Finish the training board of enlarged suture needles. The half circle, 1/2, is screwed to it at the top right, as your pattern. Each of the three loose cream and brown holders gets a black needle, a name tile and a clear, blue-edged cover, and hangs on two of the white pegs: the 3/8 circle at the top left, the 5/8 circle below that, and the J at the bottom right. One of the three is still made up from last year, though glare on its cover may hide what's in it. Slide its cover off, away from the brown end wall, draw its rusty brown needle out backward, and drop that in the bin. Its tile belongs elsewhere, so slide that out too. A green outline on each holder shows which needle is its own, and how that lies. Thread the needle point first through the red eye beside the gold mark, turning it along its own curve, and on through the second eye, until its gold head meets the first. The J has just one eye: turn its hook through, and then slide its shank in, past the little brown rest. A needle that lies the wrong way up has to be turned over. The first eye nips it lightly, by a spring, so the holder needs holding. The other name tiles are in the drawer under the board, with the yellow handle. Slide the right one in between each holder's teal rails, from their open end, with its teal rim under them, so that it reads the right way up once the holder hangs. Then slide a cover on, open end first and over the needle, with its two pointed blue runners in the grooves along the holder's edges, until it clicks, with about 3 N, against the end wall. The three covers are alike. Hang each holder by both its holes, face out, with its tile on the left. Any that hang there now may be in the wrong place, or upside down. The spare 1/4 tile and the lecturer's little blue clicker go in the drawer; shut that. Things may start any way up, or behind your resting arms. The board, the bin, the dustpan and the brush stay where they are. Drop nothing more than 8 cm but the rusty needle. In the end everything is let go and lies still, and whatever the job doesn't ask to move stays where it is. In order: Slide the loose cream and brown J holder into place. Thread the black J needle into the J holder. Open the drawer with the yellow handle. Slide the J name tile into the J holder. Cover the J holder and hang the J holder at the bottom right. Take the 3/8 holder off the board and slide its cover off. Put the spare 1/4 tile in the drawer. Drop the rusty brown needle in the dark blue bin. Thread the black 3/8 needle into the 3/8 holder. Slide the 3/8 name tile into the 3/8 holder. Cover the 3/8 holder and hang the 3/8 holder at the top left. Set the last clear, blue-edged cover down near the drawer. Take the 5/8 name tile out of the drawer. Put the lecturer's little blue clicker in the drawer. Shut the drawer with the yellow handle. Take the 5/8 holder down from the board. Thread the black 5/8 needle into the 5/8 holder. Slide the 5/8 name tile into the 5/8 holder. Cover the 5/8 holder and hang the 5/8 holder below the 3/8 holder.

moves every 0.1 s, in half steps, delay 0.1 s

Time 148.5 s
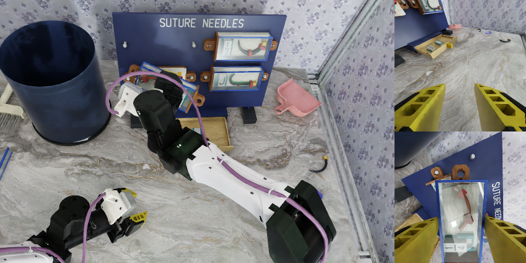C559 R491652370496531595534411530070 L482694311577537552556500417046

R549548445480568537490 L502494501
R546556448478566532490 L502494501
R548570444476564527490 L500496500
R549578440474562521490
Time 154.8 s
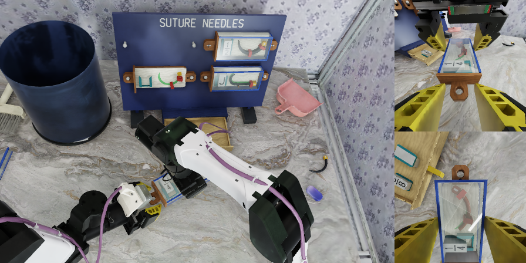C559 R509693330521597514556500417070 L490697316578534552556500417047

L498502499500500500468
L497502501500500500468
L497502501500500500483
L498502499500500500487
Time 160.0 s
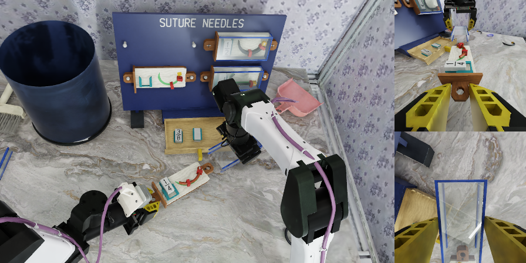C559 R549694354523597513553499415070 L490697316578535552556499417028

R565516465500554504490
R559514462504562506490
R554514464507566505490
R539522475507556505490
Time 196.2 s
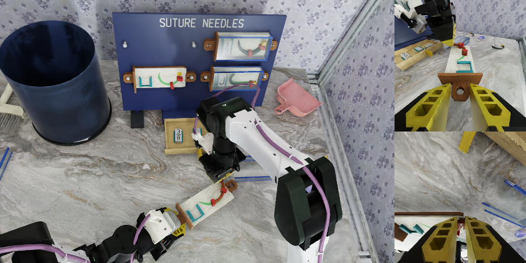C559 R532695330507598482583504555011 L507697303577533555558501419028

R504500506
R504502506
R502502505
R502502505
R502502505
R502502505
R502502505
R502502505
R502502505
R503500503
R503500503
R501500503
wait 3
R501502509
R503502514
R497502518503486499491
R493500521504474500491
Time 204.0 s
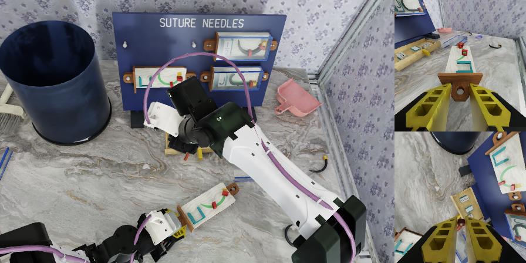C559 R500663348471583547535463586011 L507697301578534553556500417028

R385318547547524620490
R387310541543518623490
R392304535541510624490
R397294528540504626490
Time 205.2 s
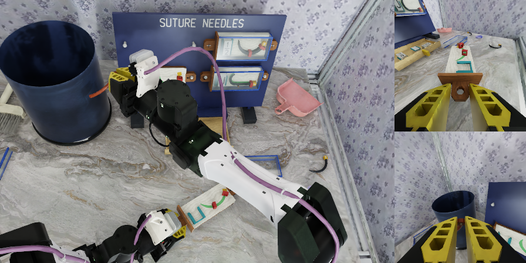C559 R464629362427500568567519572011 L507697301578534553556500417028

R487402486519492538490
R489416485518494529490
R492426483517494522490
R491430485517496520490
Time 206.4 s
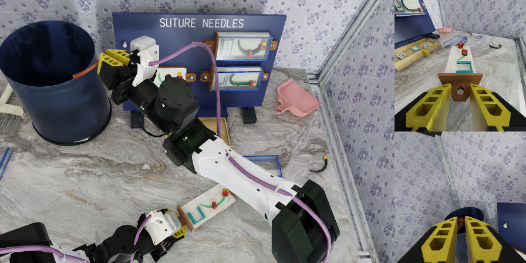C559 R462615361426480565560525576011 L507697301578534553556500417028

R500504500
R500504500
R500504500
R500504500
R500504500
R500504500
R500504500
R500504500
R500504500
R500504500
R500504500
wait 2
R486508512
R475512524497500497490
R458516538
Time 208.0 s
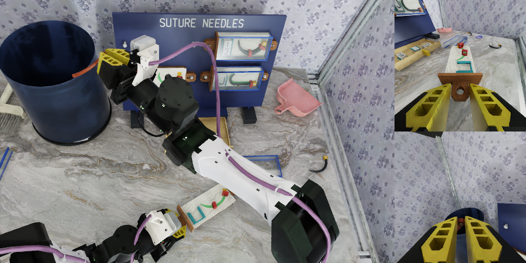C559 R461615361426479564560525576011 L507697301578534553556500417028

R448524545495500496490
R445528548493500495490
R444530550493502495490
R450528546493502495490
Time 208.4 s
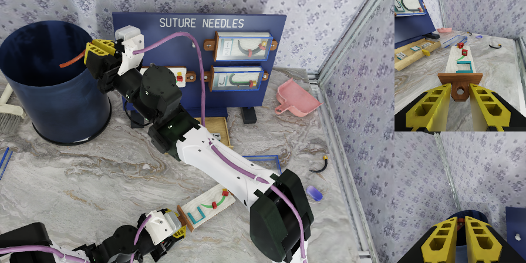C559 R453616368426479564559525577011 L507697301578534553556500417028

R455528544493502495490
R460530542493502495490
R463530541493504495490
R466534540494504493490
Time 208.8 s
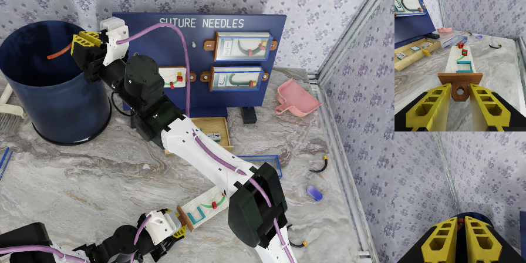C559 R445617375426479563558525577011 L507697301578534553556500417028

R464538539494504493490
R471536533493502495490
R477532529495504496490
R487530521493504495490
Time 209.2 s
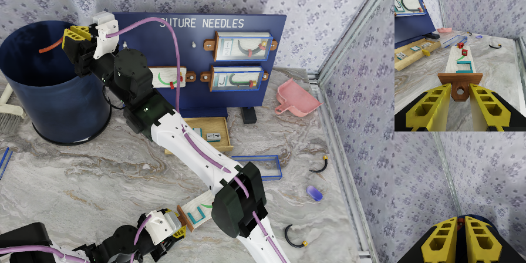C559 R440619379426478563558525577011 L507697301578534553556500417028

R495524513495504496490
R499522508495504496490
R499518508495504496490
R499518508495504496490
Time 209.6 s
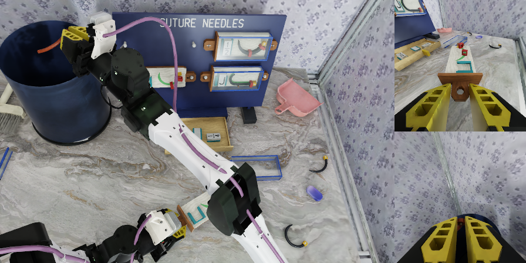C559 R439620379425479563558525577011 L507697301578534553556500417028

R501516509497504497490
R501512509
R501510507
R501508507
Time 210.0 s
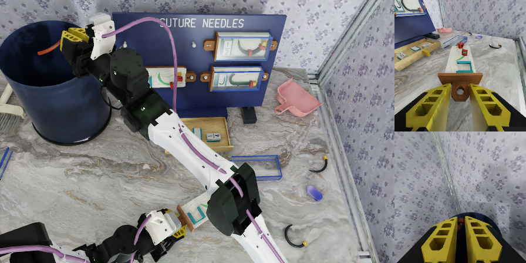C559 R439621380425481563559526577011 L507697301578534553556500417028

R502506505
R503502503
hold
hold
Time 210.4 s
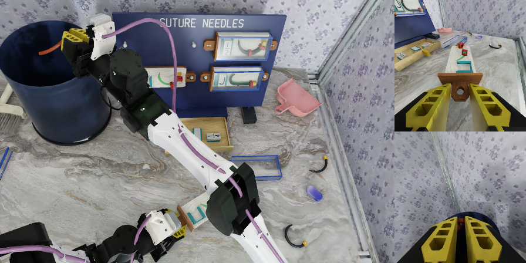C559 R439622380426481565560526576011 L507697301578534553556500417028

R500500500500500500535
R500500500500500500535
R500500500500498500526
hold
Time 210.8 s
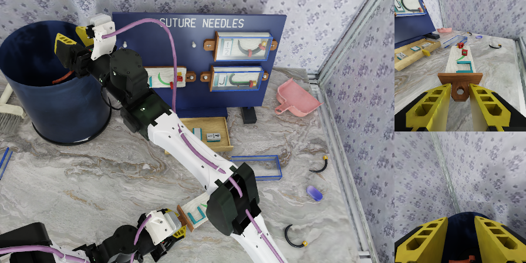C559 R439622380426481565560526576044 L507697301578534553556500417028

hold
hold
hold
hold
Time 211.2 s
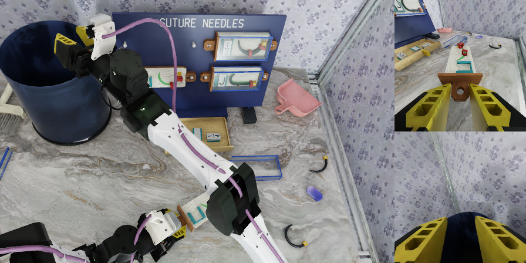C559 R439622380426481565560526576045 L507697301578534553556500417028

hold
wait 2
R515492489501500503500
R530482476503500503500
R558472451
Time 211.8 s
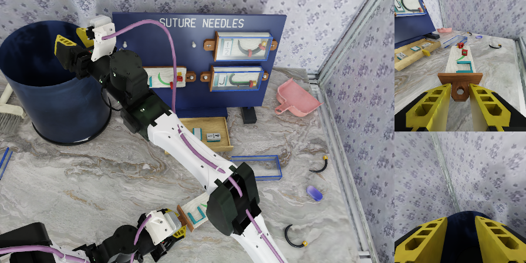C559 R439627381426485565561526575045 L507697301578534553556500417028

R587412424512500512500
R608356405519500521500
R610348404521500522500
R612372415518502519500
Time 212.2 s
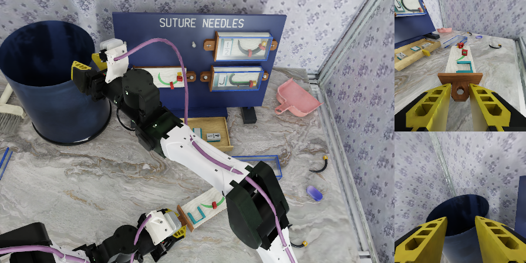C559 R448633372425494566563526574045 L507697301578534553556500417028

R611408428512506512500
R626460454501516494500
R641498475493526480500
R660524486488534467495
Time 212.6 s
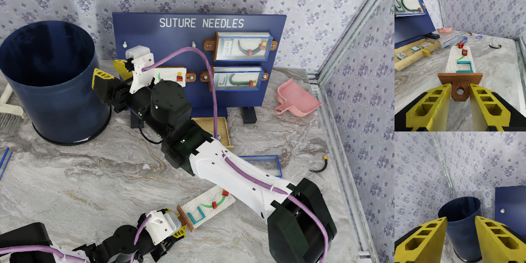C559 R463627362427494568564525572045 L507697301578534553556500417028

R673542491484540456495
R679556493477540451495
R681566492474540448500
R681574488470538448500
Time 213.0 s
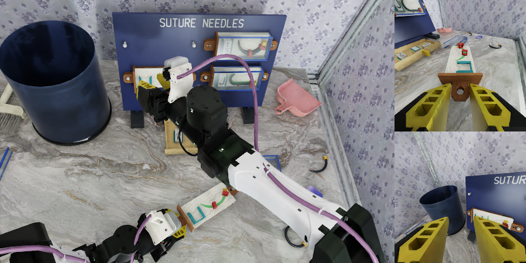C559 R487634361439515578579517558040 L507697301578534553556500417028

R679584483465536448500
R678586480463532449494
R680586476459530452494
R680584474458528456495
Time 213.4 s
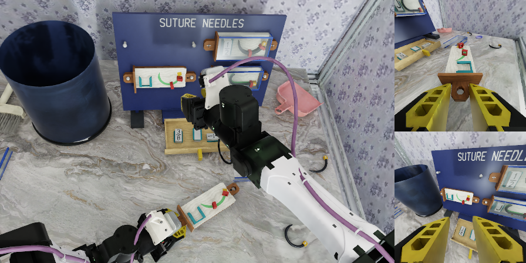C559 R513645362460541582591505542036 L507697301578534553556500417028

R678584469455526457500
R673582465453522463500
R666578462451520466500
R662572462452516471495
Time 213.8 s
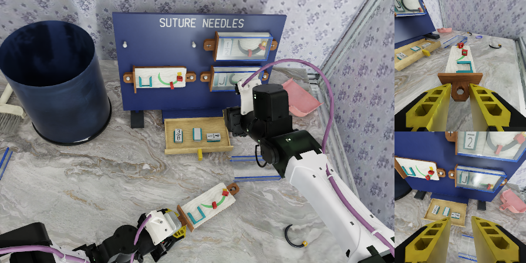C559 R545661361486568572597493525032 L507697301578534553556500417028

R653568467450512474495
R649574472448510480500
R646580469443508485500
R643578465441504490500
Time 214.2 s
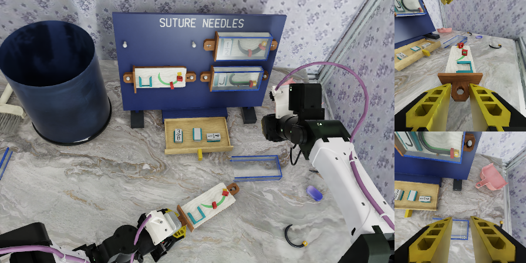C559 R572672360503584554598487516028 L507697301578534553556500417028

R639574464441504495500
R629568463444500500500
R619566459446500503500
R600556460451498508500
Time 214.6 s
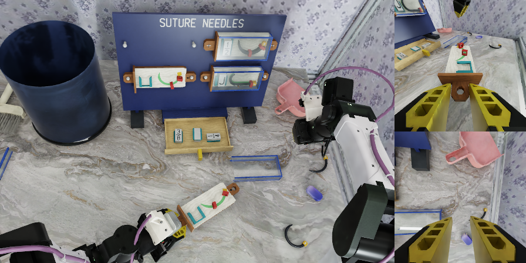C559 R594683360508594533598487512028 L507697301578534553556500417028

R585550458455496509500
R567540461460496511500
R557534459462496512500
R547528461466498514500
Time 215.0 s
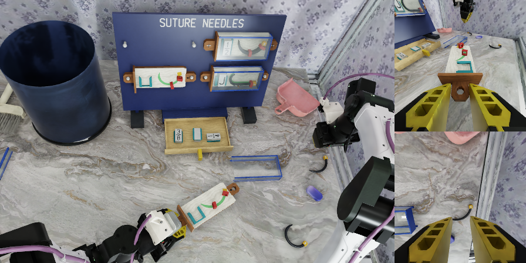C559 R613692360507599515599491513028 L507697301578534553556500417028

R542526462469498513500
R529520462473498512500
R516514463478498510500
R500506463483498510500
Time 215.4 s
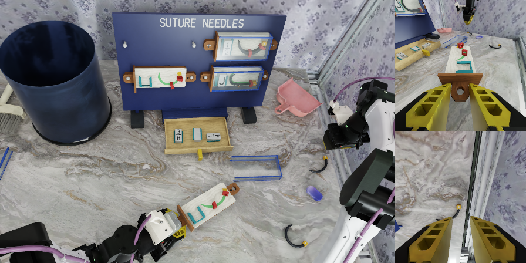C559 R621695360505600507599494513028 L507697301578534553556500417028

R493500466485498509500
R491498470488498508500
R490500472488498508500
R490502472488500508500
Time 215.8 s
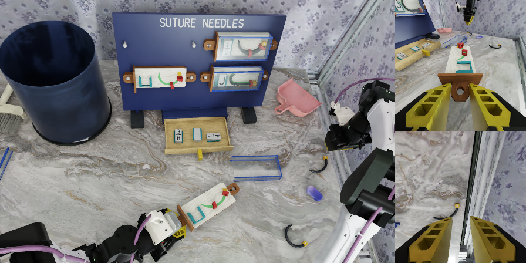C559 R621696359504600505599495514028 L507697301578534553556500417028

R490502472488500508500
R491502475491500507500
R493500482493500506500
R494500489
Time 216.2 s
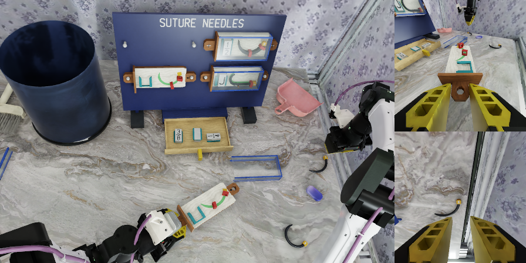C559 R621696357502600502599498514028 L507697301578534553556500417028

R495500496
hold
hold
hold
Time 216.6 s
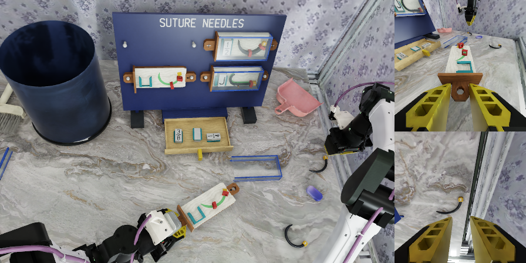C559 R620696355500600500599500514028 L507697301578534553556500417028

hold
R501514509
R499528517503500497500
R500544522
R499554528
R500556522
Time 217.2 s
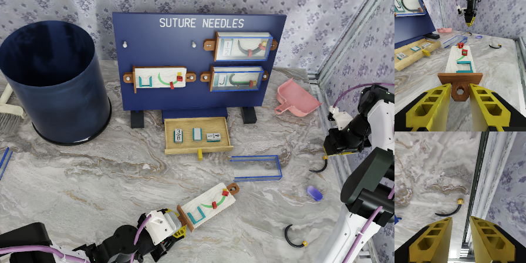C559 R621698356500600500599500514028 L507697301578534553556500417028

R498552519
R496542516
R497536516
R496534514
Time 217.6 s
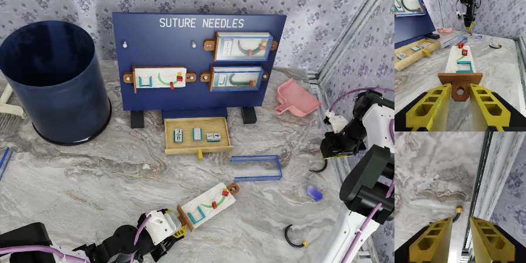C559 R621705357500600500599500514028 L507697301578534553556500417028

R495536511503500499500
R493530510
R494524508
R494518508
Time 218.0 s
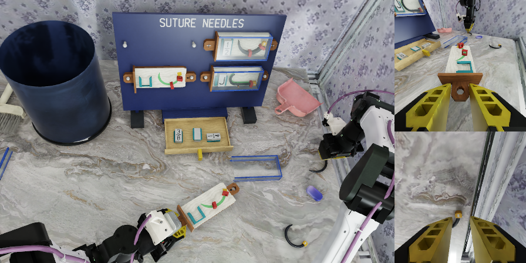C559 R621707357500600500599500514028 L507697301578534553556500417028

R494514508
R494514508
R494514508
R493512506
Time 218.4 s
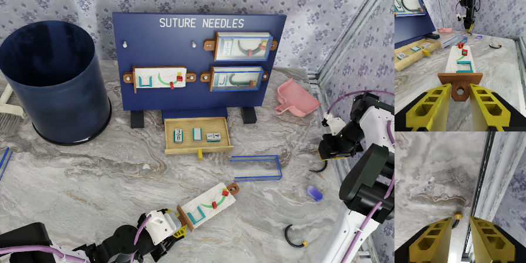C559 R621708357500600500599500514028 L507697301578534553556500417028

R493508506
R496504505
R498500504
hold
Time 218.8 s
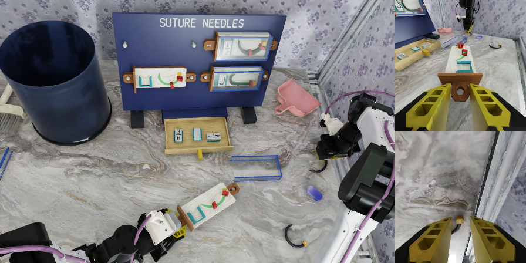C559 R620709358501600501599499515028 L507697301578534553556500417028

hold
hold
R501500498498500499473
R499500497498500499473
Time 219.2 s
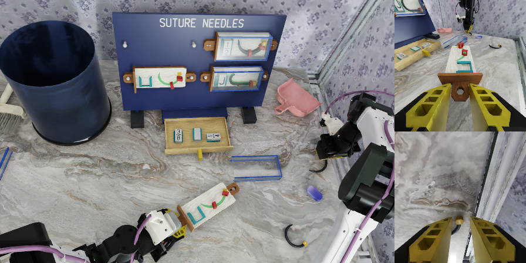C559 R620709358501600501599499514019 L507697301578534553556500417028

R499500497498500499490
R499500497498500499491
R501500498498500499491
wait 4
R498484495 L503502499498514499490
R496466490496500500491 L506504501494528498490
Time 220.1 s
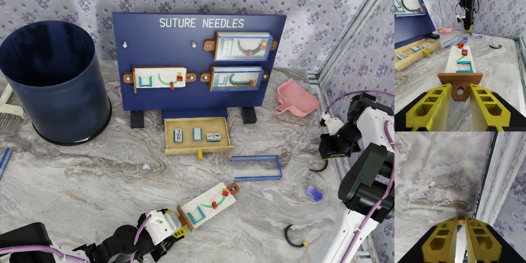C559 R620709358501600501599499514011 L507697301578534552556500417028

R496436490 L505504509493544497490
R498408490 L506508511494556499490
R501402492 L506518507492566503490
R501408487 L504534495490574509490
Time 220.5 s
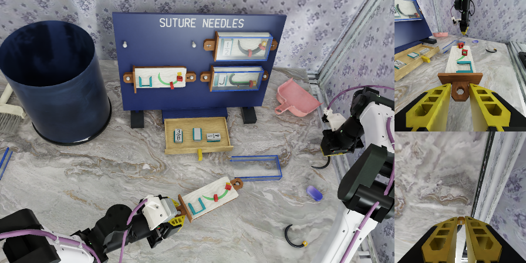C559 R620702359500600501599499515011 L507693308586529542545497411028

R499426487498500499491 L500548489486578512490
R501444487 L497552488482580512490
R500466485 L494552484483578510490
R501476487 L489550480481574509490
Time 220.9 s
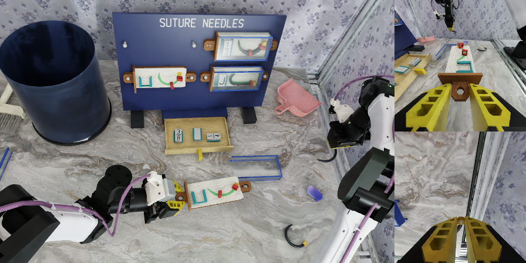C559 R620693359501600501599499515011 L508692316594529516517499402028

R502484490 L487552470478566510490
R503486493 L482552466476558510490
R489484491501498498491 L481550464475552509490
R475484487503494497491 L478548465473548508490
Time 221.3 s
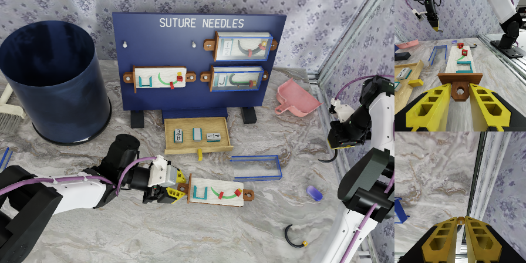C559 R620692359500600500599500515011 L509692321595532492491502400028

R451484477503488497491 L475546466471544507490
R438470476509484495491 L474542463471540507490
R429448483518482493491 L473538460469538506490
R426440486523480492491 L473534456470536505490
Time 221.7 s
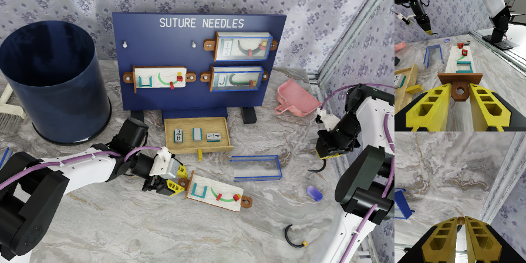C559 R610697352497600491598505520011 L509693325591535477474504403028

R405446477522474494491 L475530461477532499490
R390456468519470495491 L476528464483530495490
R370462458517466496491 L478524460480522496490
R360462456518464499491 L480520459476514496490
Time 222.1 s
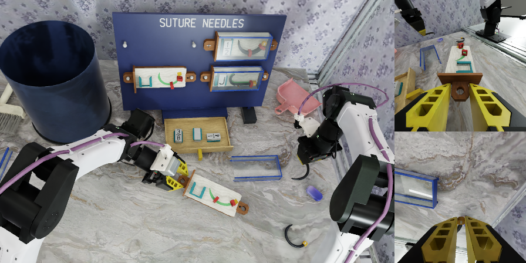C559 R592693345499600493594504535011 L509695327587538467461510409028

R359462453518466499491 L480518455468508497490
R360464451517468501491 L484516461466506499490
R369468455516474503491 L485516463466504499490
R376472458514478504491 L486514466466502499490
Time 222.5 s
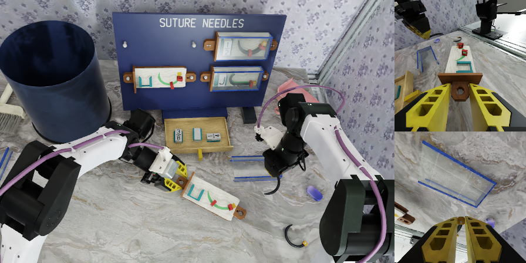C559 R567691334501600493583503555011 L508695326585538464457512411028

R399478468516484504491 L487512469468502499490
R415484475515490506491 L488506473474500500490
R448502489515498506491 L492502477478500501490
R470514500515502506491 L494500482484500502490
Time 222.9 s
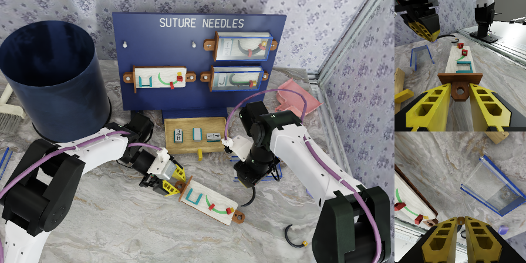C559 R550691328502600494575502566011 L507697323585534460456505410028

R489518506513504505491 L495502487490500502490
R494514508513504505491 L496504490494500504490
R493502512513502505491 L498506495
R493494510512502507491 L497506497
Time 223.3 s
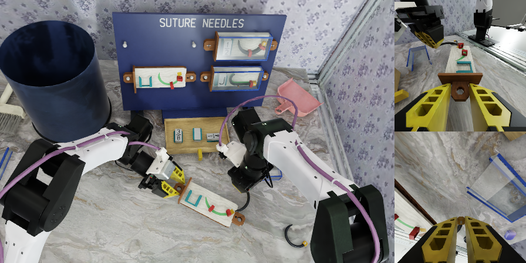C559 R548696326502600495576502565011 L506696322585531459456500410028

R495490511512502507491 L498504499
R496490509510502507491 L500504500
R496488509510502507491
R496488509511502505491
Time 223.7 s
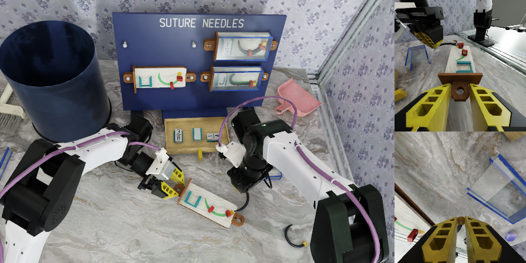C559 R548696326502600495576502565011 L506697321585532458456499410028

R496488509511502505491
R496488509509500504491
R498490506505500504491
R499494502
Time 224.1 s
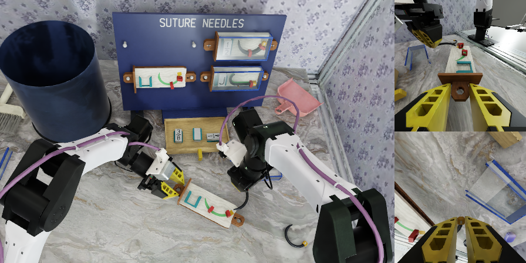C559 R548695328500600500576500565011 L506697321585532458456499410028

hold
hold
hold
hold
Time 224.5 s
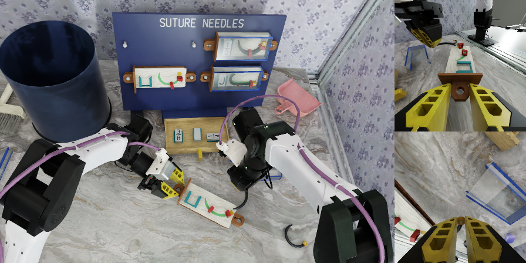C559 R547695328499600500576501565011 L506697321585532458456499410028

R497496492
R490496487500500500490
R488494482
R487496479500502500490
R491500481
R495504485
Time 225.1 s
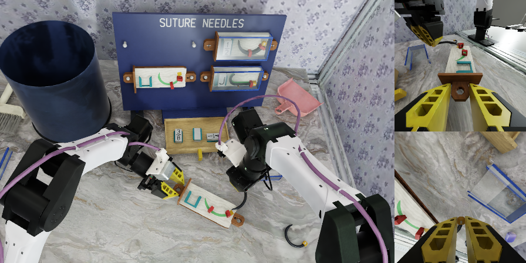C559 R546693327499600502576500565011 L506697322585532458456499410028

R498506490
R498506490
R498506490
R498504490
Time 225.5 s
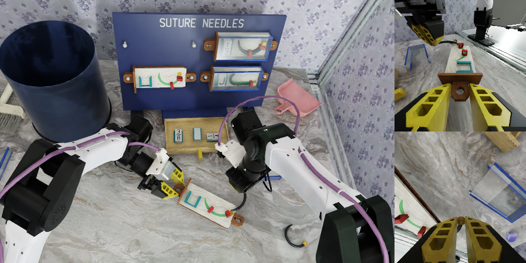C559 R546694326499600501577500564011 L506697322585532458456499410028

R499502493
hold
hold
hold
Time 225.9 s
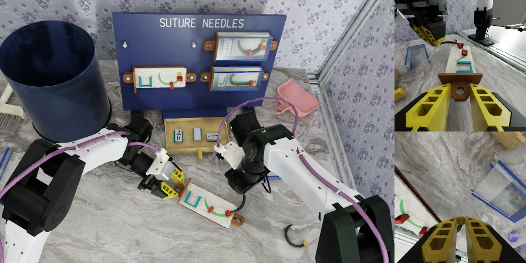C559 R545694325499600500577501564011 L506697322585532458456499410028

R500502496
R499504493497500497490
R498504495
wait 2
R504502500
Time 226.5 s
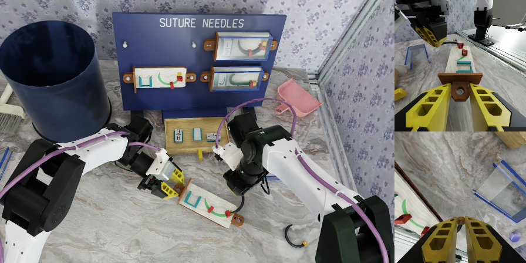C559 R545694324499600500577501564011 L506697322585532459456500410028

R504502500
R504502500
R504502500
R504502502
R504502502
R503502503
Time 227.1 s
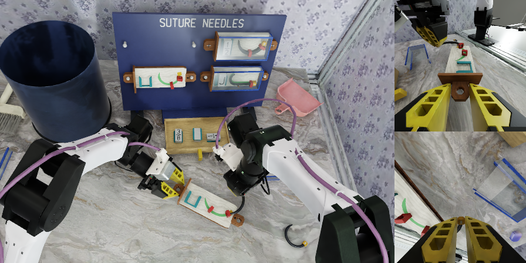C559 R545694324499600499577501564011 L506697322585532459456500410028

R500502504
R500502504
R500502504
R501502503
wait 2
